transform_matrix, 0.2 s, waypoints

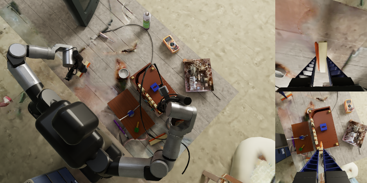R 456 -213 303, 13 40 -91, 95 -32 0, 14. L 271 366 46, 0 -1 -100, -21 98 -1, 35. Camera 210 -256 1451, 15 16 -97, 70 -71 -1
right matrix: 0.290 0.948 0.133 0.456 0.858 -0.319 0.403 -0.213 0.424 -0.003 -0.906 0.303; gripper: 0.014
left matrix: -0.977 -0.212 -0.001 0.271 -0.212 0.977 -0.009 0.366 0.003 -0.008 -1.000 0.046; gripper: 0.035

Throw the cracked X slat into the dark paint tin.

right matrix: 0.356 0.920 0.164 0.456 0.838 -0.392 0.379 -0.273 0.413 0.003 -0.911 0.299; gripper: 0.000
left matrix: -0.977 -0.212 0.000 0.271 -0.212 0.977 -0.008 0.366 0.002 -0.008 -1.000 0.046; gripper: 0.000
